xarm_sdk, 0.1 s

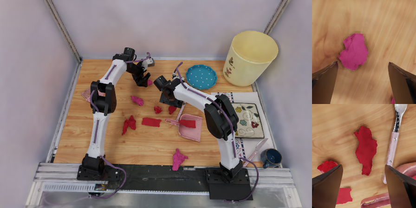R 364 -48 73, 46 -16 -87, -32 -95 1, 69. L 531 112 58, 18 -64 -74, -93 -35 7, 79. Camera -166 12 966, 51 3 -86, 2 -100 -2
right.set_servo_cartesian([364.1, -48.4, 73.2, 179.5, -29.5, -18.3])
right.set_gripper_position(651)
left.set_servo_cartesian([531.3, 112.1, 58.5, 174.6, -41.7, -65.9])
left.set_gripper_position(753)

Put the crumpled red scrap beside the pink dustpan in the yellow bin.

right.set_gripper_position(650)
left.set_servo_cartesian([549.7, 108.9, 54.1, 178.2, -34.4, -49.5])
left.set_gripper_position(785)
